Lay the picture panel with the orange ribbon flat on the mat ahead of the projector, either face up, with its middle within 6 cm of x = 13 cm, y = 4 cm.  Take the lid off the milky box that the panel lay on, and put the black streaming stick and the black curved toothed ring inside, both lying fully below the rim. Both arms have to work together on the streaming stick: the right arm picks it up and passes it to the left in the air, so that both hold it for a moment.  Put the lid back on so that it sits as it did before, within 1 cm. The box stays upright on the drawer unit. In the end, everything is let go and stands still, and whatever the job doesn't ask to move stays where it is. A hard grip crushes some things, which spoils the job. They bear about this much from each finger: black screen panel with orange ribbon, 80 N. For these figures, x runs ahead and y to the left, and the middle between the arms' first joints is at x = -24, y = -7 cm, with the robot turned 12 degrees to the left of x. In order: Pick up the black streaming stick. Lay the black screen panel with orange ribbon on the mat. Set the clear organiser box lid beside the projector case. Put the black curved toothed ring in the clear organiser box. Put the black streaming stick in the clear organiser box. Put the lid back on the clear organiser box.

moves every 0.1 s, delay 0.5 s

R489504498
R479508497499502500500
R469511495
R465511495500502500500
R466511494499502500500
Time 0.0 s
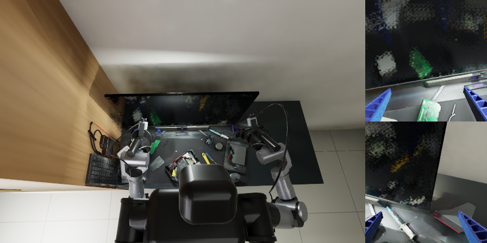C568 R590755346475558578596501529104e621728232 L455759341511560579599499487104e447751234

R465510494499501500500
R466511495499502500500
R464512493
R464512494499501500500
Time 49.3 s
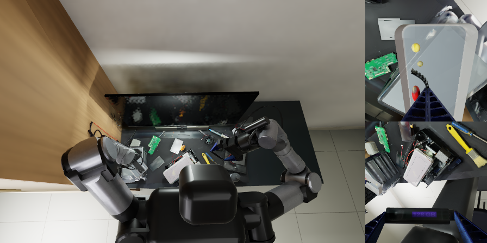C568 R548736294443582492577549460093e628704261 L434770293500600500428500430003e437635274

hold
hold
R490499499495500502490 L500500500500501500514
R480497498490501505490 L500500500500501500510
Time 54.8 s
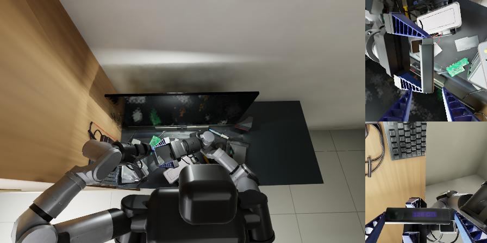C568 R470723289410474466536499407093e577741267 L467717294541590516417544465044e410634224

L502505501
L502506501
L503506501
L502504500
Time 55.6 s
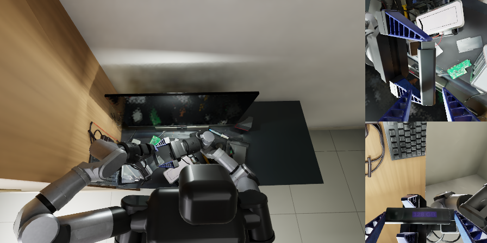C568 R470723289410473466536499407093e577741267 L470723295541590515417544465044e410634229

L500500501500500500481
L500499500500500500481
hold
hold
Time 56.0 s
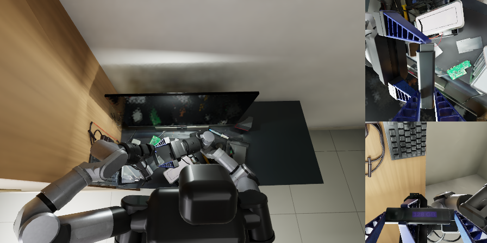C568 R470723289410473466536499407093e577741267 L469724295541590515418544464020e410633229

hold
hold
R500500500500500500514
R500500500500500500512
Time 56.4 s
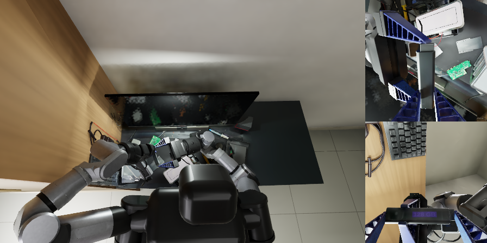C568 R470722289410473466536499407093e577741267 L469724295541590515417544465020e410633229

R500500500500500500511
hold
hold
hold
hold
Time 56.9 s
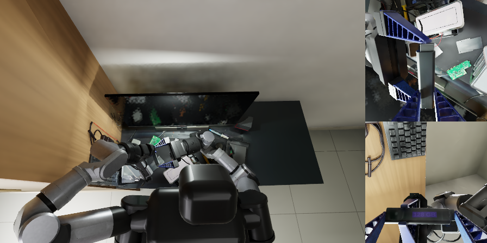C568 R470723289410473466536499407102e577741267 L470723295542590515418544464020e410633229

R511503504
R523506509
R532508513 L492503500498497503490
R534507512 L483506500497495506490
R531506510 L481506499496495506490
R532504509 L479507499495494506490
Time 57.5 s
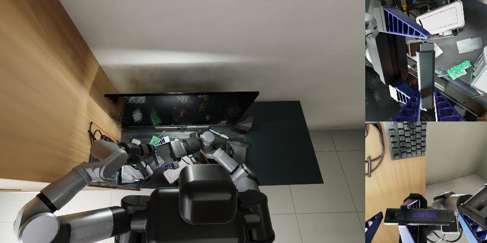C568 R471723289410473465536500407103e579741267 L470723295541590515418544464020e411633229

R535503508 L476508499495493508490
R536503509 L474508499495493508490
R524502506 L483505499497495505490
R524502506 L481508499496495506490
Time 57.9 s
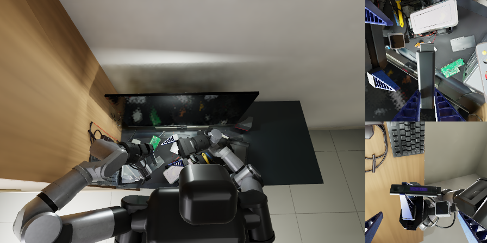C568 R484725293410473465536500407103e585740267 L464725295535593514417538459020e413631230

R531502506 L475513498495493508490
R536503509 L471515498494492508490
R528502507 L472520498495493507490
R521502505 L473524499495494507490
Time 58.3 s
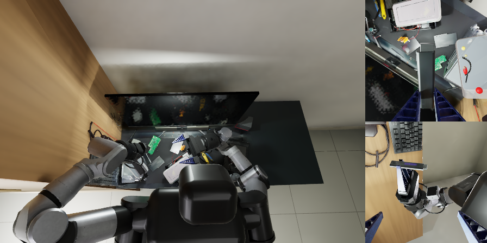C568 R496726296410474466536499407103e591738266 L456728295525596512418527450020e417627232

R518501504 L474526497495494507490
R511501503 L484516499497497504490
R504500501 L488516498498498502490
L486519500498497503490
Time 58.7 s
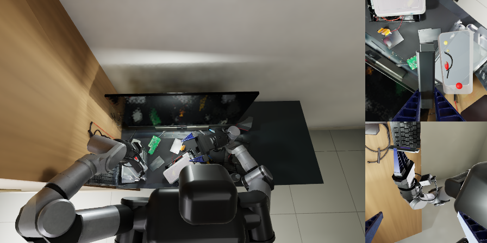C568 R509727298410473465536499407103e596736266 L445734295513599507421515440020e421625236

L486520497497497503490
L489516499498498502490
L491513499498498502490
L495507499
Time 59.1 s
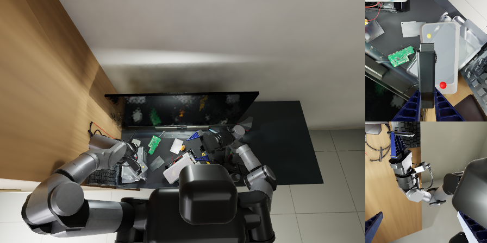C568 R513727299410474466536499407103e598735266 L437742295506600504424508436020e424625244

Re505496502 L496506499
Re505496502 L495506500500499501490
L495507499
L496506499
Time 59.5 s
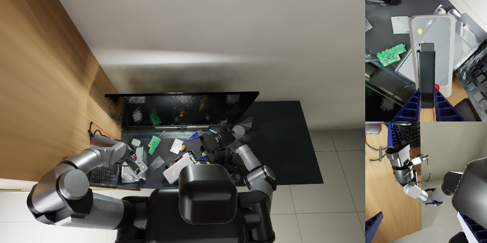C568 R513727299410473466536499407103e598735266 L432749295503600501426503433020e425626250

L496505499499499501490
L496505499
L496505499
L497504499499499501490
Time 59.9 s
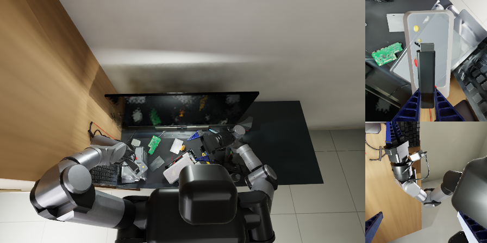C568 R513727299410473465536499407103e599735266 L430751295501600501427502432020e426627253

L498502499
hold
hold
hold
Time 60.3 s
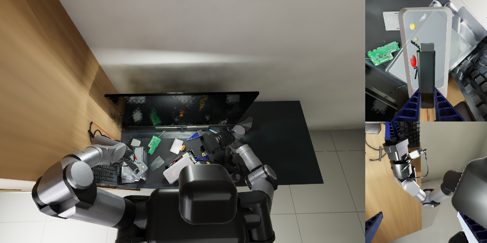C568 R513727299410473465536499407103e599735266 L429753295501600501427501432020e426627255

L499510502
L496520504
L495525503
L496523502
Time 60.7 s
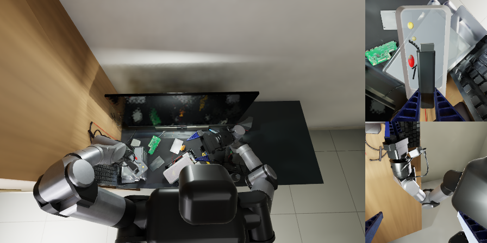C568 R513727299410473466536499407103e599734267 L428753295500600500428500431020e426628257

L497520502
L497516502
L499513501
L500510500
L500508499
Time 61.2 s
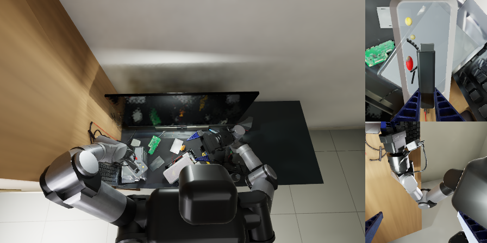C568 R513727299410473466536499407103e599734267 L427762297500600500428500431020e427632264

L500507499
L500507500
L500506500
L500505500
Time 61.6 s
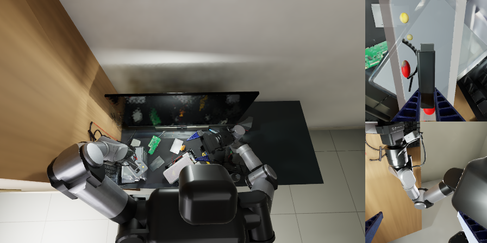C568 R513727299410473466536499407103e599734267 L426767297500600500428500431020e427635269

L500505500
L500504500
hold
hold
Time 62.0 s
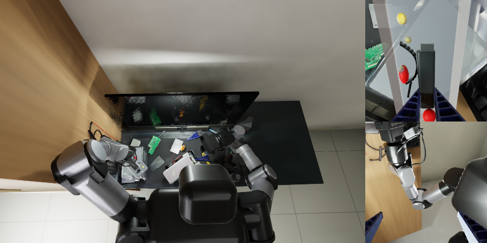C568 R513727299410473466536499407103e599734267 L426770297500600500428500431020e428637272

hold
hold
L500500500500501500514
L500500500500501500507
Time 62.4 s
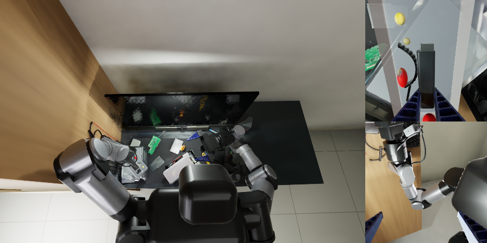C568 R513727299410473466536499407103e599734267 L426771297500600500428500431020e429638273

L500500500500500500505
hold
hold
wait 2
L500490500
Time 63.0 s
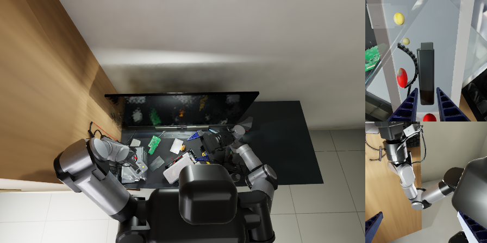C568 R513727299410473466536499407103e599734267 L426772297500600500427500431027e429638273

L500481500
L504471497500500499508
L508466492500500499508
L515469489501500500522
L519475485500500500518
L516481485499501500520
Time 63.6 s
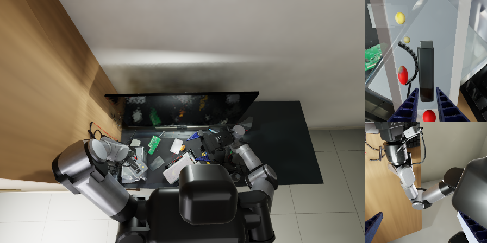C568 R513727299410473466536499407103e599734267 L426768297500600500428499431027e428635269

L512486489500501500511
L506493494500500500506
L501498497
hold
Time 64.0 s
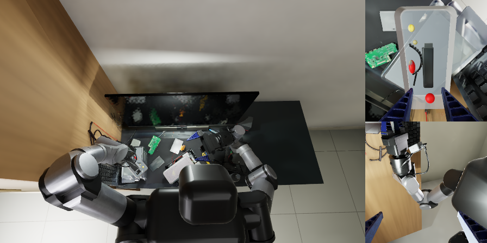C568 R513727299410473466536499407103e599734267 L431756293500600500428500431051e428628259

hold
hold
L509500500500506500500
L518500502500511501500
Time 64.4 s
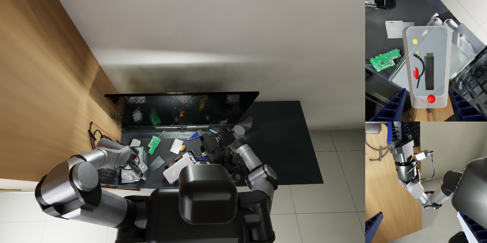C568 R513727299410473466536499407103e599734267 L434752290500600500427500431062e430625254

L526501502499516501509
L529502502499518500509
L530502502499519500510
L530502503499519501506
L530503502499519501508
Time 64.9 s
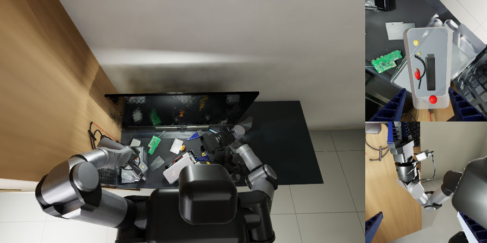C568 R513727299410473466536499407103e599734267 L438752291500600500422500437062e432625255

L529504501499519500506e506505514
L528506500498519500507e504507514
L527507499498519500505
L525508499499519501506
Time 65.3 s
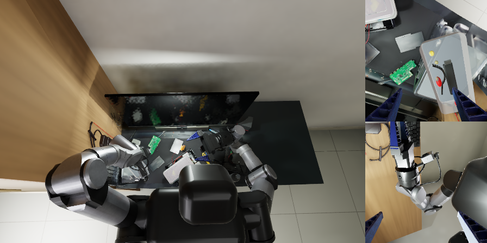C568 R513727299410473466536499407103e599734267 L450752292499600499409498459075e437625260

L525509498500519500500
L523512496499519500506e511509517
L522514494499519501500e509511518
L521515492499518501505
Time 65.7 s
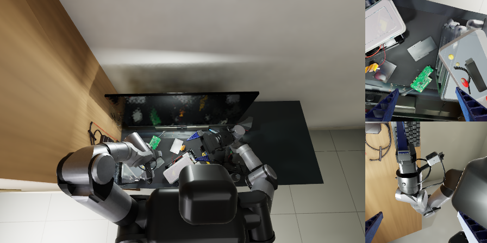C568 R513727299410473466536499407103e599734267 L461754292498600498401497486084e441626265

L520516491498518500500
L518518490498519500500
L518519490499519500500
L517520489499518501505e500524523
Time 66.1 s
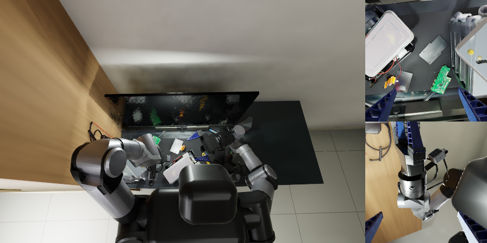C568 R513727299410473466536499407103e599734267 L470759291496600499401496513091e449629271

L517521487498518501505e490531527
L518521487498518499500
L517520488499517499500
L510513492499510500500e489528517
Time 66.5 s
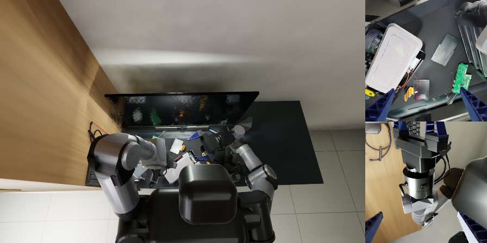C568 R513727299410473466536499407103e599734267 L478766288495600499408496539094e455634279

L510511493498508500500e490525513
L510511494499510500500
L510511493499509500500
L508508494499507500500e492523509
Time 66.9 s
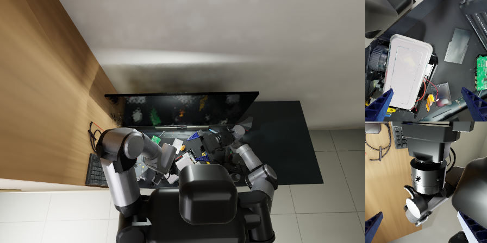C568 R513727299410473466536499407103e599734267 L484774284494600499422495562098e455645287

L506505497500504499500e489519506
L505504497500503499505
L504504496499504500505
L504505497499505500500e493517505
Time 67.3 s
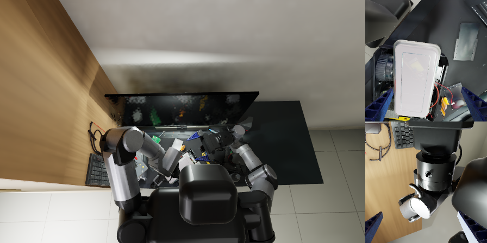C568 R513727299410473466536499407103e599734267 L487778281493600499430496571098e452654292

L504505498500504500500e489521505
L505505496500503500500
L505504497500504500500
L503502499e495511502
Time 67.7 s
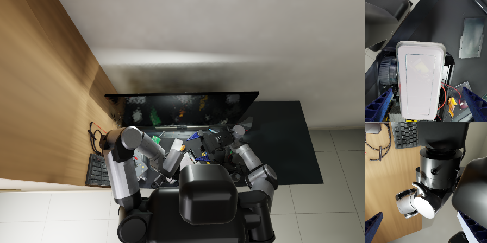C568 R513727299410473466536499407103e599734267 L489780280493600499434496575102e450661295

Le493509501
hold
hold
hold
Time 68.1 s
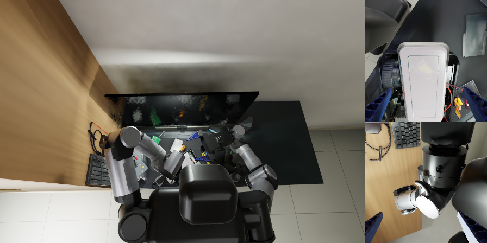C568 R513727299410473466536499407103e599734267 L490782279492600499439496579102e448666296

hold
L501508500
L501516500
L499519498e489534503
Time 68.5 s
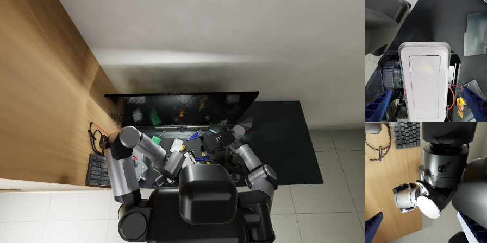C568 R513727299410473466536499407103e599734267 L491782279492600499439496579102e447670297

L500517497
L501513498
L501507499
L501506499e492518498
L500507499e492519498
L500507498
